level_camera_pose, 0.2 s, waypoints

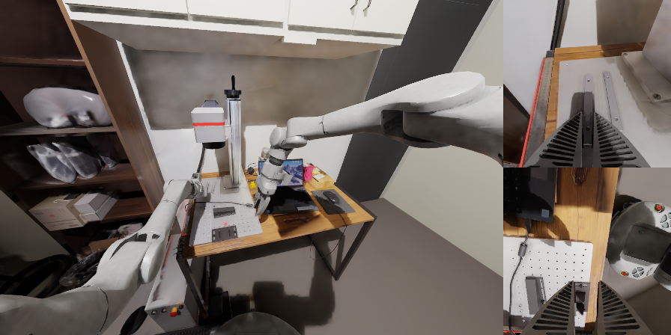R 28 490 477, -27 96 -8, 30 0 -95, 35. L -313 616 753, -5 66 75, 100 3 5, 14. Base. Camera 657, 0 50 87, 100 0 0
R507623369473596492530500405035 L422654438495566575600503505014 B500500500

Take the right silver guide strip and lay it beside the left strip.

R507623369472596492529500404036 L422654438495566575600502504028
